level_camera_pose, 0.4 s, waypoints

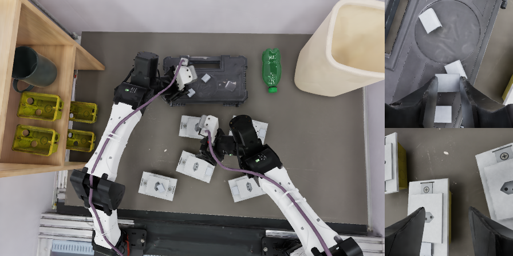R -19 744 19, -87 49 9, 30 36 88, 50. L -68 754 226, 74 62 25, 32 1 -95, 26. Camera 861, -6 99 11, 100 6 0
R495686255413549509530536588050 L483688306574562525532501405026

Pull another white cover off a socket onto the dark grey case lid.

R501687240421558523535511593050 L484688320569556545554502416000
